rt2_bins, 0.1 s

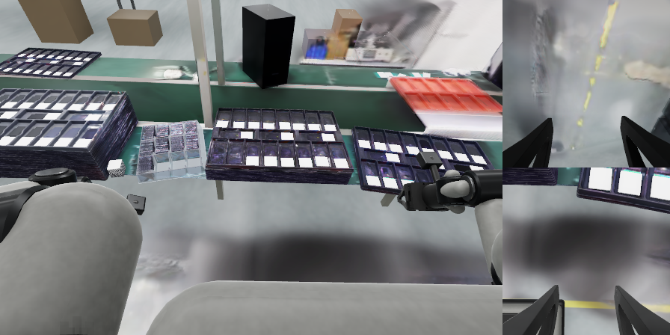R 469 -382 115, 53 0 -85, 0 -100 0, 47. L 385 419 78, -1 8 -100, -98 -19 -1, 57. Base. Camera 62 56 656, 69 -1 -73, 1 -100 2

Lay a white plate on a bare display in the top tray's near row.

0 128 128 128 128 128 128 119 128 128 128 128 128 128 91 132 129 128
